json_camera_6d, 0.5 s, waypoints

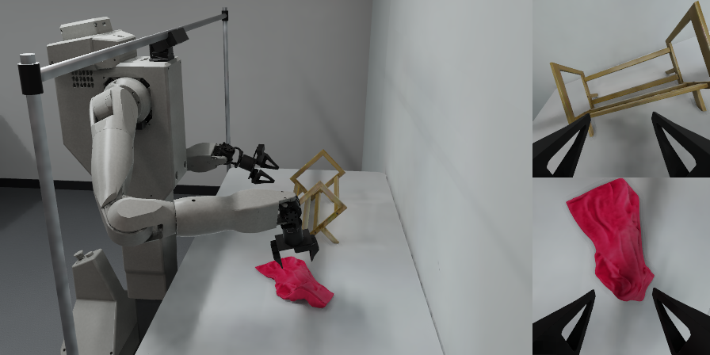R 91 252 1602, 13 80 58, 98 -19 5, 89. L 31 -14 2138, 92 38 4, -22 61 -76, 89. Camera 908, 0 -94 -34
{"right": {"position": [0.091, 0.252, 1.602], "rotation": [-0.149, -0.566, 0.811, 0.981, -0.190, 0.047], "gripper": 0.089}, "left": {"position": [0.031, -0.014, 2.138], "rotation": [0.309, -0.695, -0.649, -0.221, 0.611, -0.760], "gripper": 0.089}}

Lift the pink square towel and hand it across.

{"right": {"position": [0.128, 0.266, 1.583], "rotation": [-0.363, -0.473, 0.802, 0.930, -0.133, 0.343], "gripper": 0.089}, "left": {"position": [0.031, -0.015, 2.138], "rotation": [0.309, -0.695, -0.649, -0.221, 0.611, -0.760], "gripper": 0.089}}
